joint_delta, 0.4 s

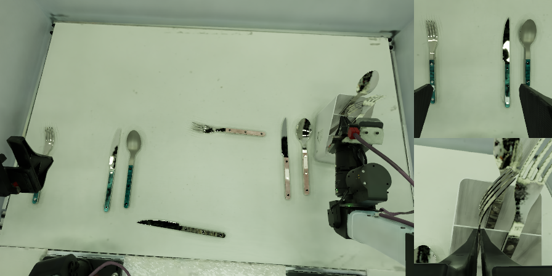R joints 0 97 19 75 5 -11, 405 -329 123, 99 -9 -5, -8 -98 20, 2. L joints 17 52 66 -57 12 11, 238 348 268, 74 0 -67, 1 -100 1, 88. Camera 157 -4 749, 28 2 -96, 6 -100 -1

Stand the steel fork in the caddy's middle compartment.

R511550496574506502498 L500500500500500500501
